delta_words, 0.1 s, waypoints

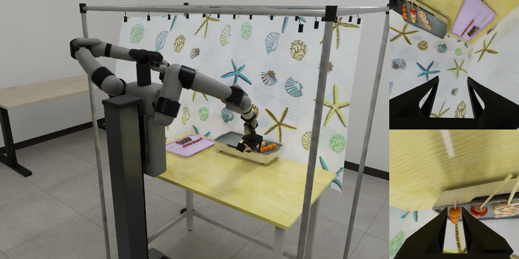R 337 763 1772, 36 89 26, -59 0 81, 29. L -95 394 1812, 38 65 66, -92 23 31, 60. Camera 858, 0 34 94, 100 0 0

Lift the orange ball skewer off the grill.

R down 7 away 1 tipaway 1 close 1 L up 1 tipaway 0 open 1
